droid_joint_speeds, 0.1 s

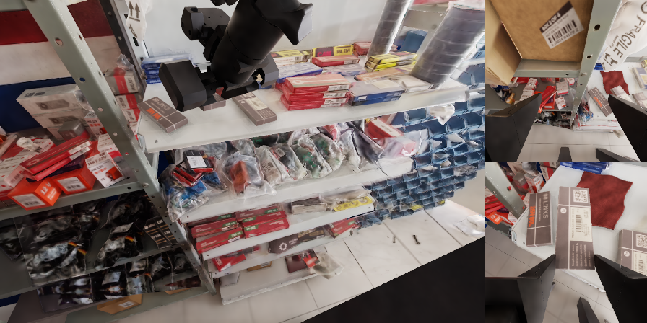R joints 47 119 80 -13 11 19, 380 51 59, 55 32 -77, 43 -90 -7, 44. L joints 0 68 73 -44 1 -1, 348 308 292, 77 -1 -63, 0 -100 1, 86. Camera 46 79 232, 68 -17 -71, -25 -97 0

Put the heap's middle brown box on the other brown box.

[0.30, 0.75, 1.11, -0.47, 0.33, -0.26, 1.00, 0.00, 0.00, 0.00, 0.00, 0.00, 0.00, 0.00]
